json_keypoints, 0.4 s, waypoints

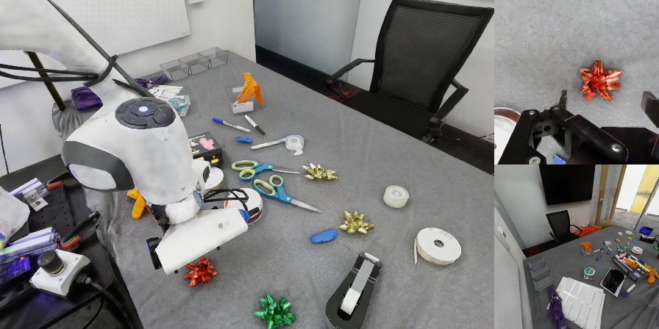R 347 -392 70, 1 0 -100, -100 9 -1, 88. Camera 283 -725 590, 39 64 -66, 82 -57 -7
{"arm": {"points": [346.5, -391.5, 190.2, 400.9, -396.7, 70.6, 293.7, -387.5, 69.9]}}

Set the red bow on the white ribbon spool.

{"arm": {"points": [350.2, -385.4, 134.2, 400.9, -389.3, 14.2, 299.5, -380.5, 14.2]}}
